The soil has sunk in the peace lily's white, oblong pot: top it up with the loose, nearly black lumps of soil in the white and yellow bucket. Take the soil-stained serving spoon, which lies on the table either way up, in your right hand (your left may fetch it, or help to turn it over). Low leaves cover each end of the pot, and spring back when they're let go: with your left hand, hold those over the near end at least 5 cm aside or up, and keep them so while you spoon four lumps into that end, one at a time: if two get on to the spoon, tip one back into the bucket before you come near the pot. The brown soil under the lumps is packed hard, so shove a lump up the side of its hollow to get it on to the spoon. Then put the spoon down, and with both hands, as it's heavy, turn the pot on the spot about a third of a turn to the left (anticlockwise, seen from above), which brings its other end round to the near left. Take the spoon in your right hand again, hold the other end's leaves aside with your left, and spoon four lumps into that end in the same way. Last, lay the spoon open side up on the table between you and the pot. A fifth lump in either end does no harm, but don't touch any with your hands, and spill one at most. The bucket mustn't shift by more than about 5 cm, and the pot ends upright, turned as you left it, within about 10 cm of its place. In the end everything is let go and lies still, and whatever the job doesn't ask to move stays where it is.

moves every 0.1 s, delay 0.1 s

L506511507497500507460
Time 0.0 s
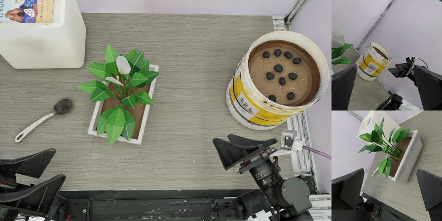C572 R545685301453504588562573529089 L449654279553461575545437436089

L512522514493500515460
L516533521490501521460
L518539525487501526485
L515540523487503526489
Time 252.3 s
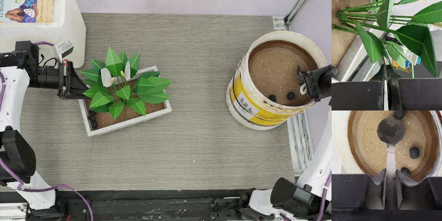C572 R605690342517582554539545420015 L455708337593536510537407495000

R505509502497499499490
R505509501497499499490
R504508501497499499490
R504508501497500499490
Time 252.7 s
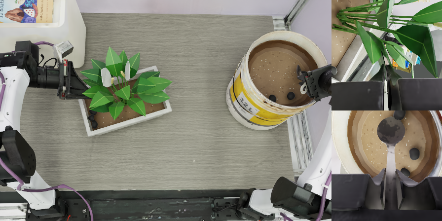C572 R605690342517582554540544420015 L455708337593536510537407495000

R504508501497500500490
R504508501
R503507500
R502506500
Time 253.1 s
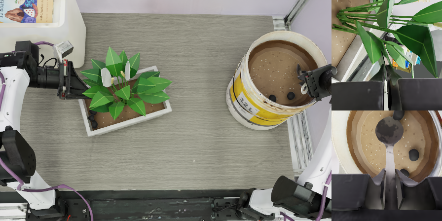C572 R605690342517583554541544420015 L455708337593536510537407495000

R502506500
R501506500
R501506500
R501506500
R501506500
R501506500
R501506500
R501506500
R501506500
R500505499501503496490
R499503499505505491490
R497505498506505489490
R498505497506506488490
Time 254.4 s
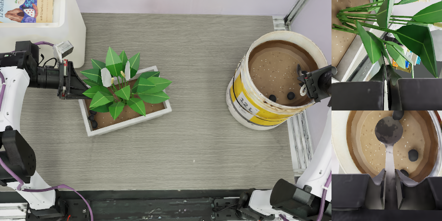C572 R604692341520580556543544421015 L455708337593536510537407495000

R498506497507507489490
R497508496508508489490
R496510495508508489490
R496512495507507489490
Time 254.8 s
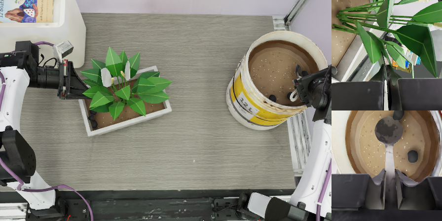C572 R603694341528575560546545423015 L455708337593536510537407495000

R501514495504506490490
R506516495502505490490
R510514496500504494490
R512512496498504496490
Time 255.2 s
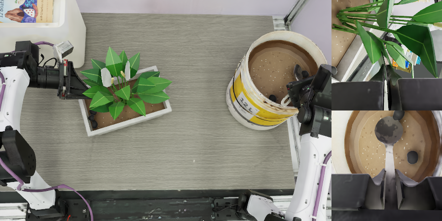C572 R601696340536567565549546426015 L455708337593536510537407495000

R514511497497503497490
R516510496496503498490
R517509495496504498490
R518509495496504498490
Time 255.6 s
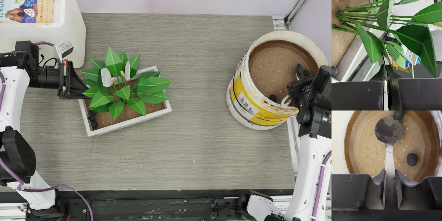C572 R602697341536566566550546426015 L455708337593536510537407495000

R518508494496504498490
R518508493496505498490
R518507492495505497490
R519506491495505496490
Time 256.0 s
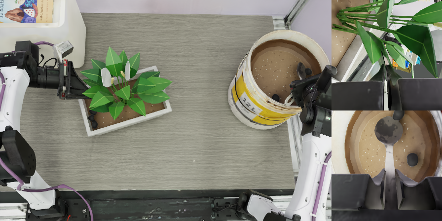C572 R604697341535566567550547427015 L455708337593536510537407495000

R519504491494505494490
R519503490494505492490
R520502490494506490490
R521500489494507489490
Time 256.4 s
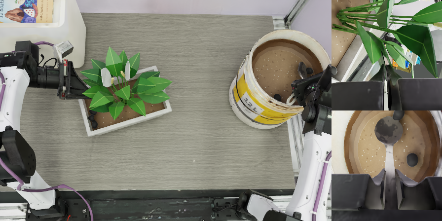C572 R605697342534566566553545428015 L455708337593536510537407495000

R520500489494507485490
R519499489493507480490
R517499489493507476490
R516499489493507475490
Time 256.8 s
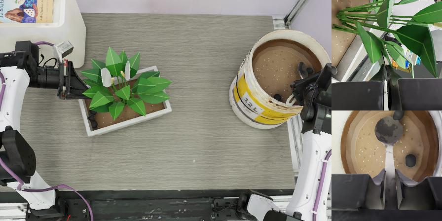C572 R605697342538566565559537428015 L455708337593536510537407495000

R516498488494508474490
R516496487495508474490
R516495487495508473490
R517493486495508472490
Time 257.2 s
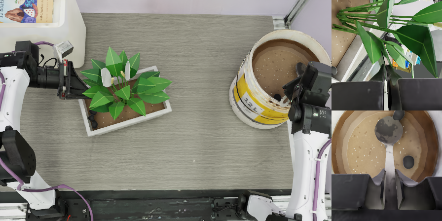C572 R604699342546562564566524429015 L455708337593536510537407495000

R516490486495508471490
R516488485495508470490
R514485485498509471490
R512483485500509473490
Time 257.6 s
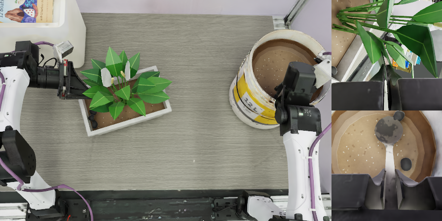C572 R603701343557554562571505430015 L455708337593536510537407495000

R507483484502509479490
R504483483504508485490
R502482484506507489490
R499483485508506492490
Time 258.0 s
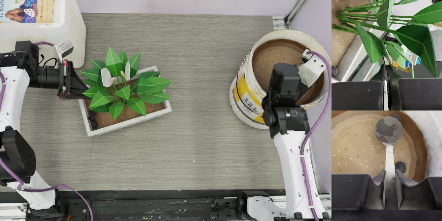C572 R604700342569543558568490427015 L455708337593536510537407495000

R494484488508504494490
R491484491509501496490
R492484493509500498490
R494484493508500500490
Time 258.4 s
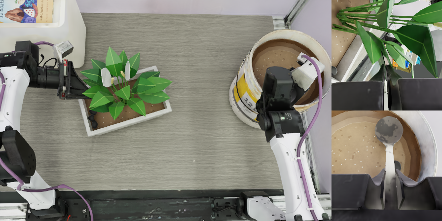C572 R604700340573539556565487425015 L455708337593536510537407495000

R495486494507500500490
R494486495506499501490
R494487495506499501490
R495488495506499501490
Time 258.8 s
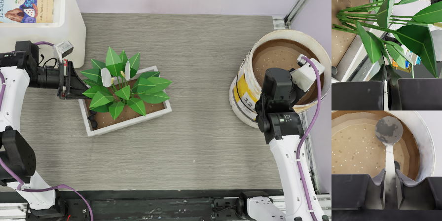C572 R604699339573537557564488425015 L455708337593536510537407495000

R497491496504500501490
R499497499
R499502501
R499503502
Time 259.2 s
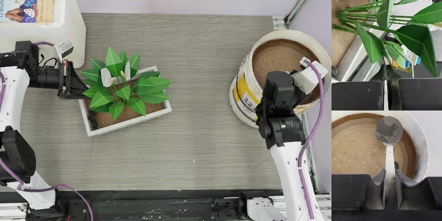C572 R603695338573534559565492424015 L455708337593536510537407495000

R499503502
R500503502
R500503501
R500502501
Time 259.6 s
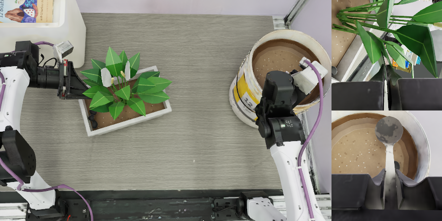C572 R603696338573535559565492424015 L455708337593536510537407495000

hold
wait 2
R494500498500497508490
R488500497500495516490
R487494498502494524490
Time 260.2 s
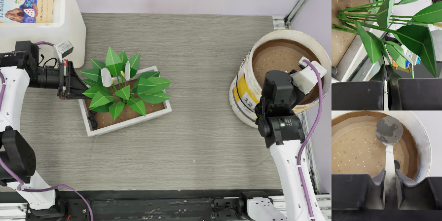C572 R601697338571538559566493425015 L455708337593536510537407495000

R488490499504494528490
R491491499504495531490
R489496499504495532490
R487499501503495533490
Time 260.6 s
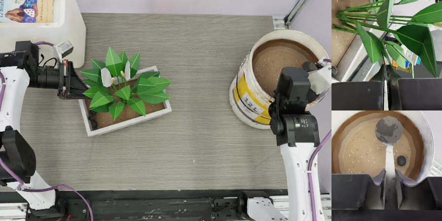C572 R601692338561549562566512426015 L455708337593536510537407495000

R486499501504495533490
R487499502504496534490
R488498503505496533490
R491498503505497528490
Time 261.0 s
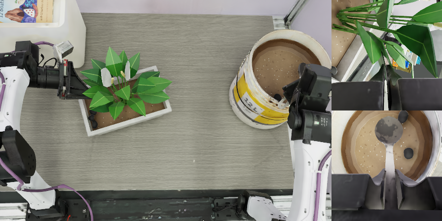C572 R601691338546562564559532426015 L455708337593536510537407495000

R492498503505498522490
R495498503504499518490
R497495503504499514490
R498494503504499510490
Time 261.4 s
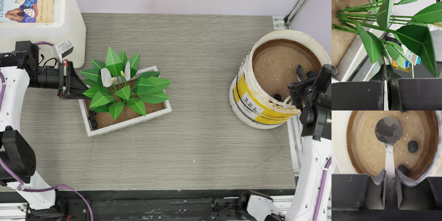C572 R601692338534569564548546425015 L455708337593536510537407495000

R496494503504498506490
R494493502504498504490
R496493502503498503490
R497493502503498503490
